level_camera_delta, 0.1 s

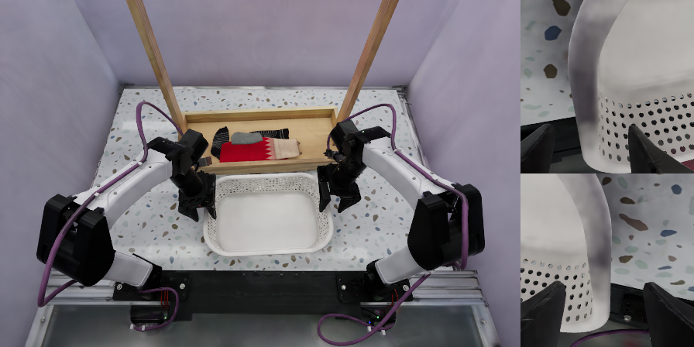R 203 761 316, -21 97 -10, 98 22 5, 50. L -150 763 292, 23 97 -7, 97 -23 5, 48. Camera 859, 0 88 48, 100 0 0

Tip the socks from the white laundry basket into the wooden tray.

R543435497525504500500 L468440498526494504501
